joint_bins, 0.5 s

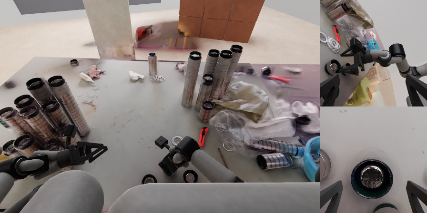R joints 8 15 -43 -106 -8 72 -9, 378 16 75, 21 20 -96, 71 -70 1, 83. L joints 41 68 30 -110 77 42 -76, 347 267 266, 33 -94 -3, -41 -17 89, 88. Torso joints 720. Base. Camera 64 62 771, 69 0 -72, 0 -100 0

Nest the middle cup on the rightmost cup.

130 126 130 135 128 120 127 237 128 127 128 128 127 129 128 250 128 128 128 128
